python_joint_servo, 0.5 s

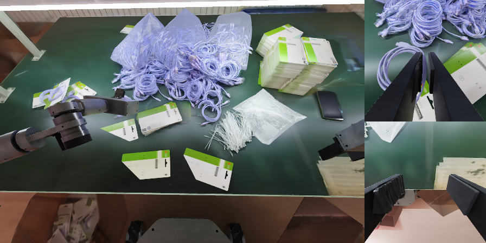R joints 129 -74 -53 -106 11 147 -8, 339 -443 136, -2 1 -100, 0 -100 -1, 72. L joints 41 75 -43 -87 -11 74 -63, 565 222 79, 65 -10 -76, -16 -99 0, 9. Camera 194 -9 552, 52 3 -86, 2 -100 -2
right.servo_j([2.258, -1.298, -0.933, -1.856, 0.190, 2.570, -0.137])
right.gripper.move(0.072)
left.servo_j([0.712, 1.307, -0.757, -1.526, -0.192, 1.287, -1.100])
left.gripper.move(0.009)

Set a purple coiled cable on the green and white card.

left.servo_j([0.976, 1.302, -0.729, -1.776, 0.028, 1.397, -1.255])
left.gripper.move(0.001)
